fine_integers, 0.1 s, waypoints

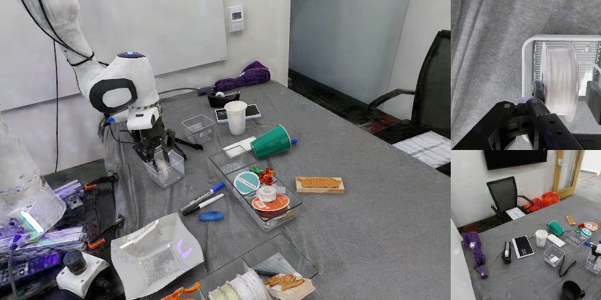R 356 52 76, 0 1 -100, 95 31 0, 40. Camera 282 -726 612, 30 77 -57, 91 -41 -9
35616,5160,7571,-18418,-25373,-67,4025

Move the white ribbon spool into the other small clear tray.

35504,5145,10575,-18407,-25405,-94,3990
